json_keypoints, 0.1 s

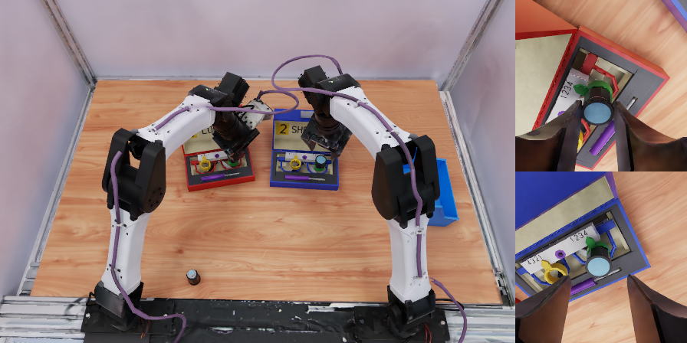R 407 -150 102, 27 -19 -94, -53 -85 2, 55. L 419 87 65, 22 -26 -94, -78 -63 -1, 29. Camera -184 -10 942, 53 3 -85, 3 -100 -2
{"right": {"points": [374.9, -127.1, 215.2, 427.3, -117.9, 101.2, 387.5, -182.0, 102.7]}, "left": {"points": [392.9, 118.3, 178.5, 399.6, 71.9, 65.3, 437.9, 102.9, 65.6]}}

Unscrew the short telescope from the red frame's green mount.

{"right": {"points": [374.6, -126.9, 215.0, 427.1, -117.6, 101.0, 387.1, -181.9, 102.5]}, "left": {"points": [391.3, 110.6, 168.0, 417.1, 75.0, 55.2, 435.6, 101.3, 55.7]}}
